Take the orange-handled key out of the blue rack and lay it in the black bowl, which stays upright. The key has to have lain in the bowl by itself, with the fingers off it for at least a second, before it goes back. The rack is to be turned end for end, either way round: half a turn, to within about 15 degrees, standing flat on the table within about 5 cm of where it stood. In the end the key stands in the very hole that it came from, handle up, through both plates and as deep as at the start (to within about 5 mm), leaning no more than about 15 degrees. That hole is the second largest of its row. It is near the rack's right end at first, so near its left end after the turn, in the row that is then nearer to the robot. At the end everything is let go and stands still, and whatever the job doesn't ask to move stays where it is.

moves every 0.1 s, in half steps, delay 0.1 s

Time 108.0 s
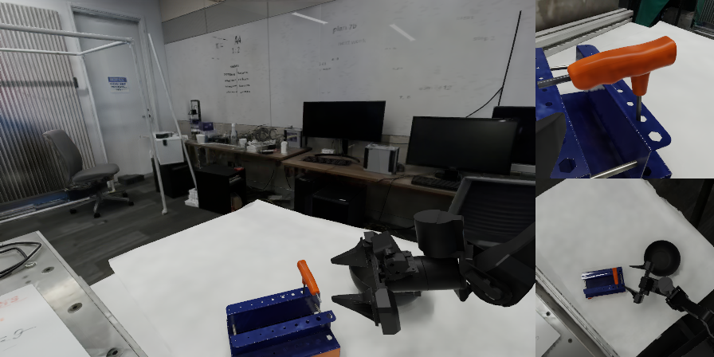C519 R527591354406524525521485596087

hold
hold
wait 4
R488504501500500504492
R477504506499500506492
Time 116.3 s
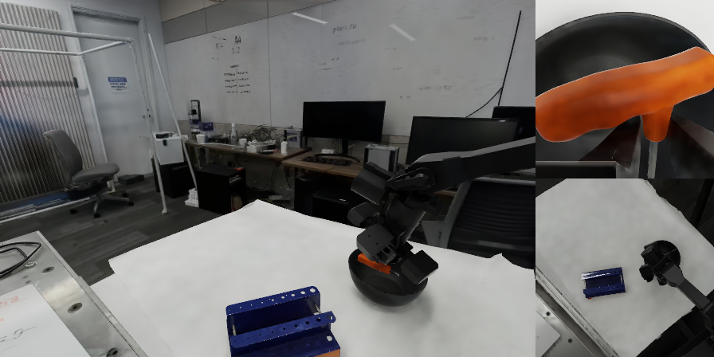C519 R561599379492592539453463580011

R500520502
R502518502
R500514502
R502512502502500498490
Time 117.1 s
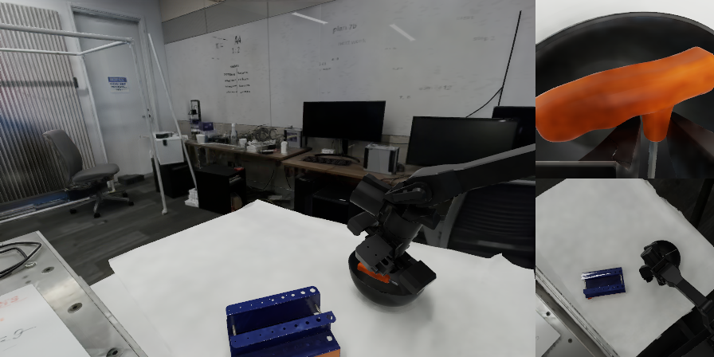C519 R562604379493592539452462579011

R500510498
R500508500
R498510500
R498510500
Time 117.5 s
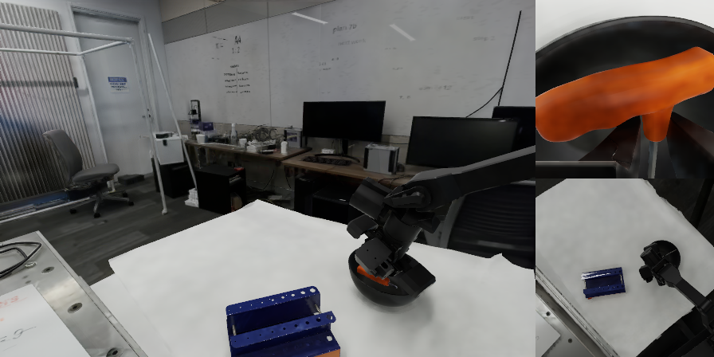C519 R561606379493592539452462579011

R500508500
R500508500
R500510500
R498508500
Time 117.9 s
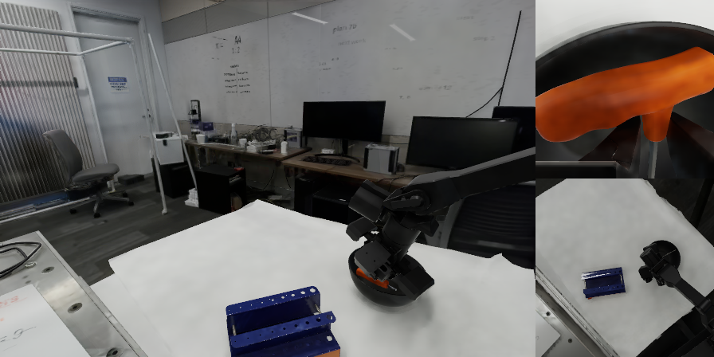C519 R561607379493592539452462579011

R498506500
R500504500
R498504498500500500518
R500504500500500500518
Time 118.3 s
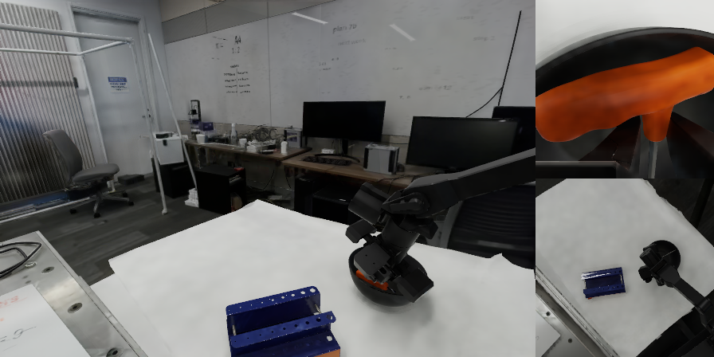C519 R561608379493592539452462579021

R500500500500500500517
hold
hold
hold
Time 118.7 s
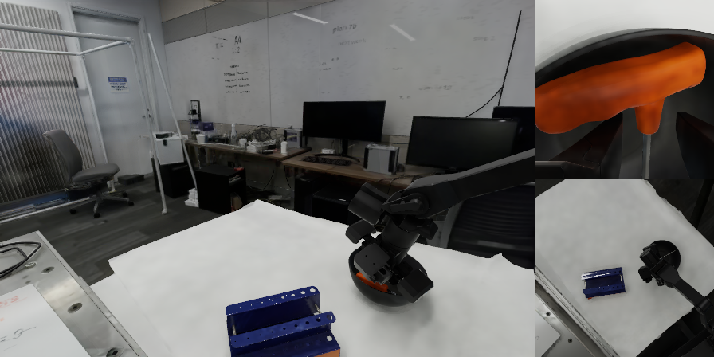C519 R561608378493592539452462579029

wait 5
R501476490500500500505
R504454478500500500505
R484446478495502511510
R464454482490506521508
R450456482485506527500
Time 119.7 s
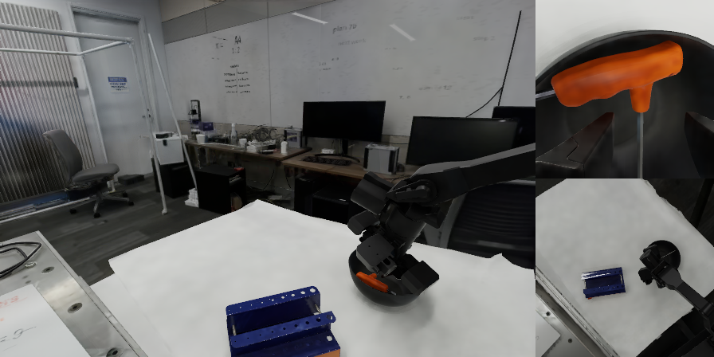C519 R557599375486592535458462582041

R446458480485506525500
R442456480483504524500
R442460478483504524500
R465474486490502515500
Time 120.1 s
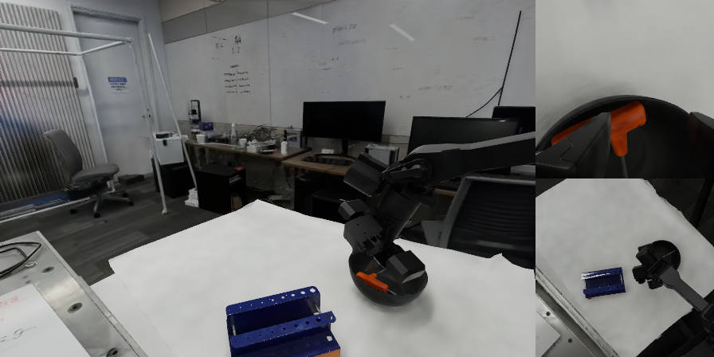C519 R547592371473592527466465587040

R489492495497502506500
hold
hold
hold
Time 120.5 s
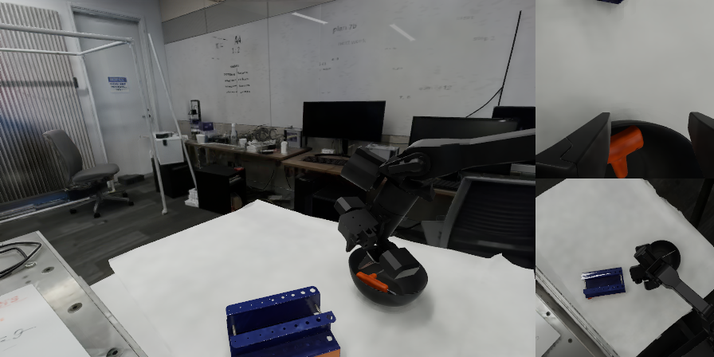C519 R545591370471592526467465588040

hold
R480502498496500504500
R433506487484500516500
R378512473470500531500
R342518453459500540500
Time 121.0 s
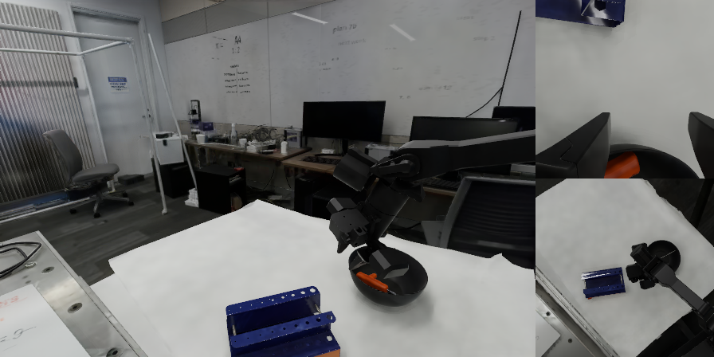C519 R528593366459590514472473592040

R344520441456498537500
R370518438461498530500
R420512457472498519500
R468502482489498509500
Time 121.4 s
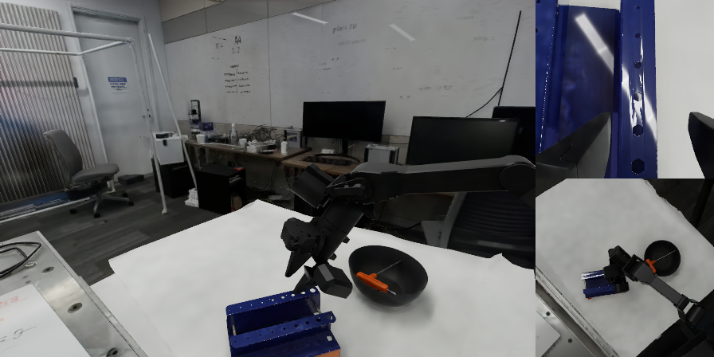C519 R506597355444582493475491596040

R494500499
hold
hold
hold
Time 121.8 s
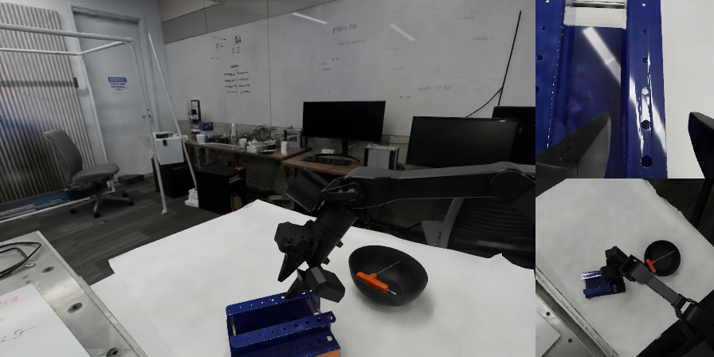C519 R506597355443582493475490596040

R494510499
R488520499
R486526498
R490520497
R490516499500502500500
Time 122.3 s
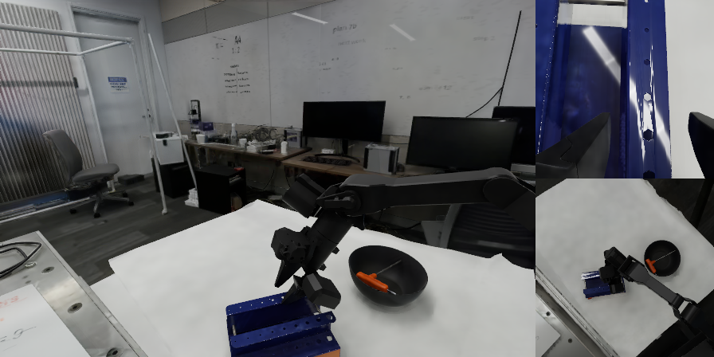C519 R503601355443582493474490596040

R488522501
R484526500
R488520497
R496508498498500500495
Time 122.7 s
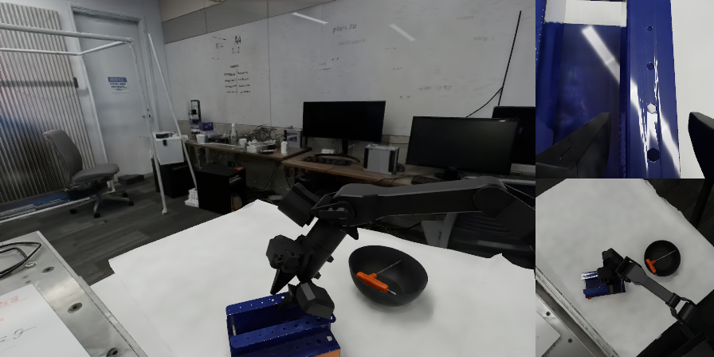C519 R501606355443582493475490596040

R500500500500500500495
R500500502500500500491
R500502500500500500491
R500502500500500500494
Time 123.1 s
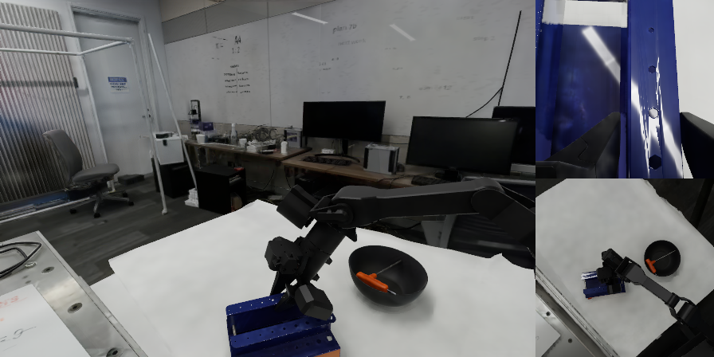C519 R501606355443582493475491596026

R502500500
hold
hold
R504500500496510496500
R506502501495520493500
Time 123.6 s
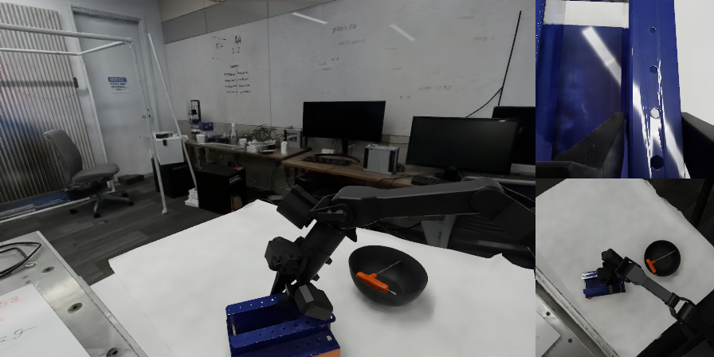C519 R501606355443582493476491597025

R510502501491530491500
R512500499489536491500
R516500500489540491500
R517504496487540491500
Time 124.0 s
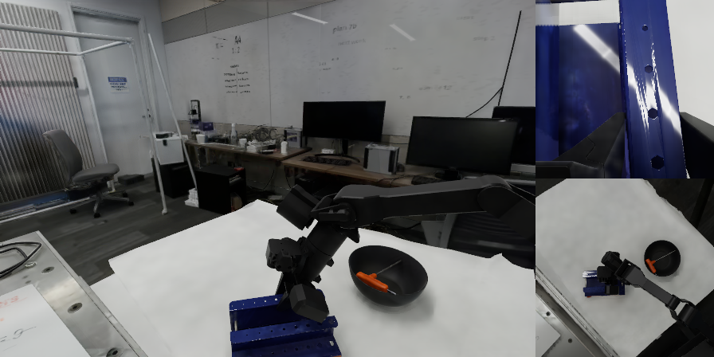C519 R504606354448586501500499600025

R514502498487538493500
R512504497487538493500
R512502497487538493500
R513500495489540493500
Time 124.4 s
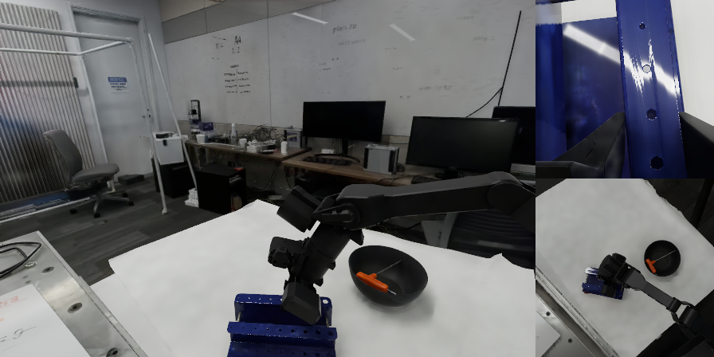C519 R506606353454589506526507596025

R515504494487540493500
R513502491487538495500
R511502491487538495500
R511502491487540495500
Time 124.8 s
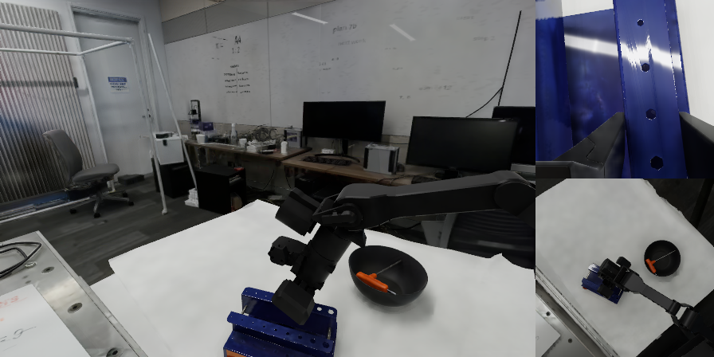C519 R508606351460591510551513585025

R509500491486540496500
R507500491486538498500
R507500489486538498500
R507500489486540496500
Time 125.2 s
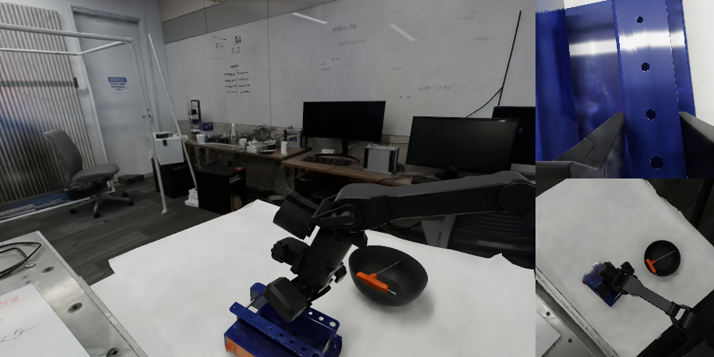C519 R510606349466593512572518567025

R507502487486540496500
R505502489486538498500
R503500488488538501500
R502500486488540501500
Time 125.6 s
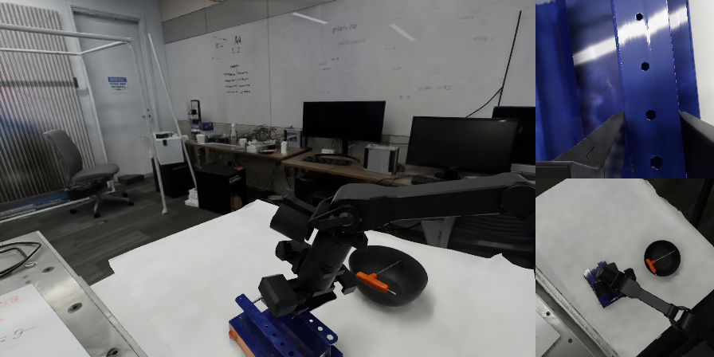C519 R511606346471595512588522543025

R502500486486540500500
R501500488486538502500
R499500488486538502500
R499500488488540503500
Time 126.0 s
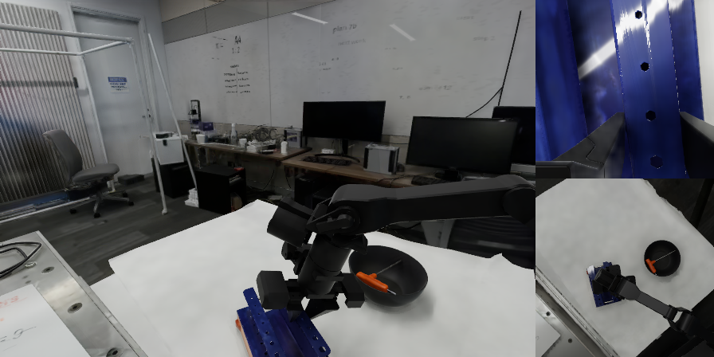C519 R510606344473596511596525515025

R497498488488540503500
R497500488487538505500
R495500487487538505500
R495500489487540505500
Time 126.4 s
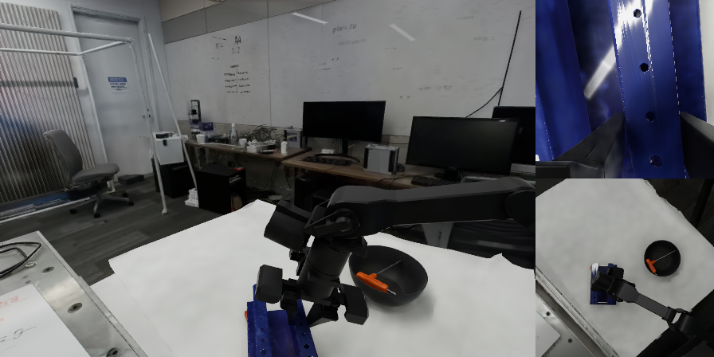C519 R509606341474596511595528483025

R493498489487540507495
R491500489489538507495
R491500491489540507500
R491500489489540509507
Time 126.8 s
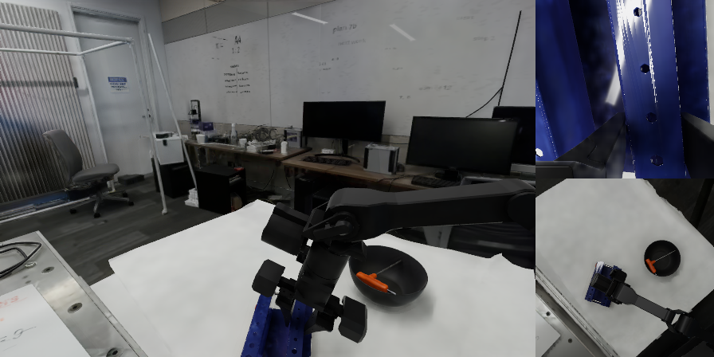C519 R507605339473596511587529460024

R491500491489540509500
R489500493489538509500
R489500493491538509500
R489500495491538509500
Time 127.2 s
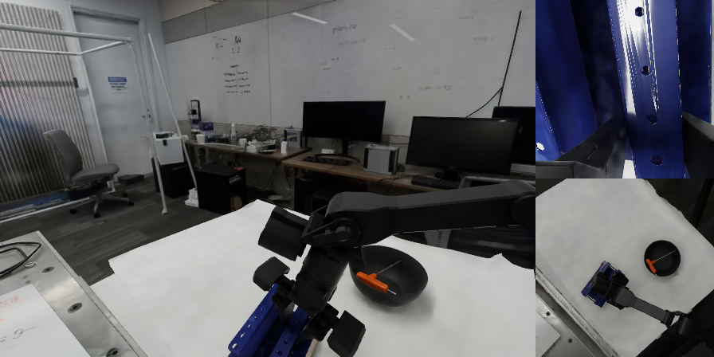C519 R505605338471595513570530436024

R492500495495524506500
R492500497495522506500
R492500499495524508500
R492498499495526508500
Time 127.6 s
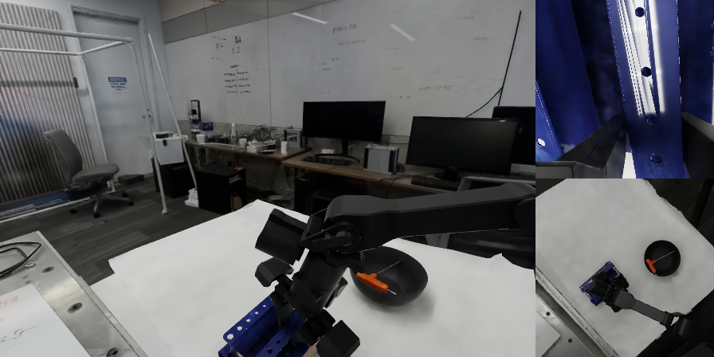C519 R503605338469594516556531423024

R492498497495524508500
R490496497495524508500
R490498497495526508500
R494500499497516506500
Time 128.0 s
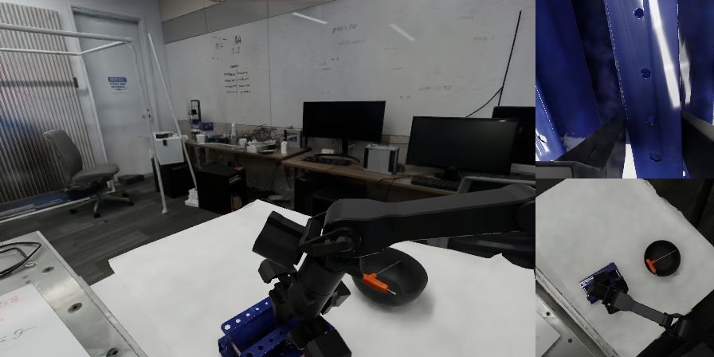C519 R501605338467593519539532413024

R494500497497516506500
R494500501497520506500
R490498501499526508500
R494500499500516504500
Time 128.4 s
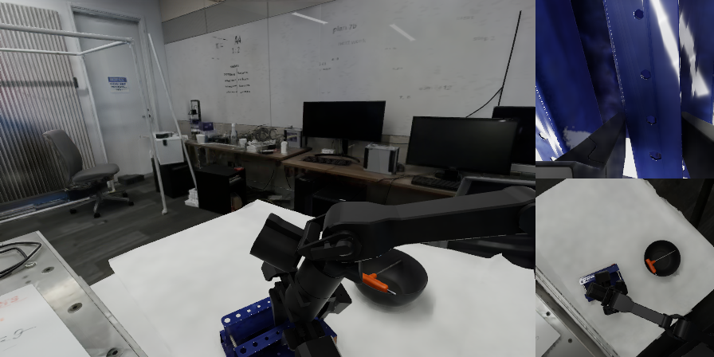C519 R500605338467592523527532409024

R494500501499516506500
R492500501497520508500
R492500503497526508500
R496498500498518504500
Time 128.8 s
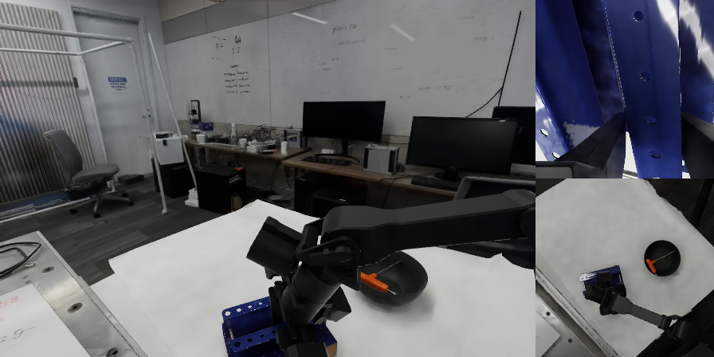C519 R498604339466590528511533406024

R498498500500506502500
hold
hold
hold
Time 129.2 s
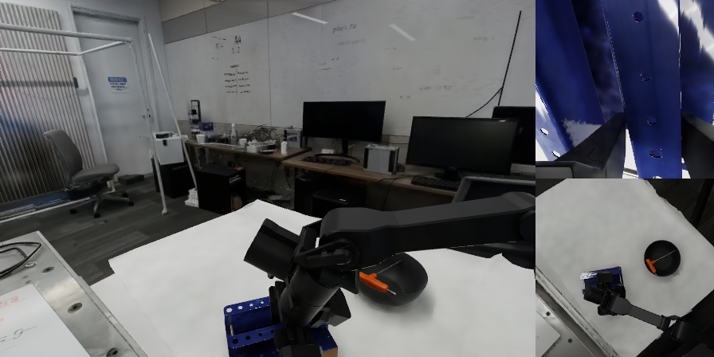C519 R498604339466590528509533406024

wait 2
R500500498500500500514
R500502498500500500513
R500500500500500500507
hold
